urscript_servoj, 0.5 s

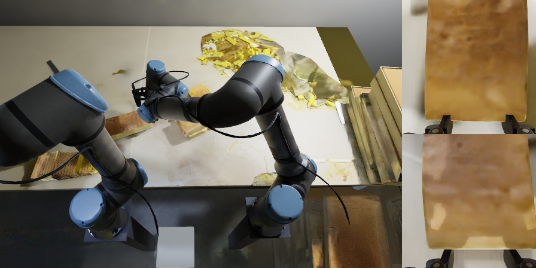R joints -37 -127 -89 -47 102 -58, 489 190 27, -9 23 -97, 94 35 -1, 58. L joints -44 -94 -135 -46 78 116, 388 450 33, 8 -23 -97, -93 -36 1, 58. Camera -187 -28 988, 51 -3 -86, -2 -100 2
servoj([-0.6501, -2.2205, -1.5566, -0.8277, 1.7746, -1.0067]) # right
rq_move(88) # right
servoj([-0.7628, -1.6414, -2.3516, -0.8097, 1.3579, 2.0186]) # left
rq_move(87) # left

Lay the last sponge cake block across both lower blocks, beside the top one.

servoj([-0.6501, -2.1920, -1.5415, -0.8645, 1.7761, -1.0074]) # right
rq_move(85) # right
servoj([-0.7645, -1.5966, -2.3295, -0.8736, 1.3570, 2.0173]) # left
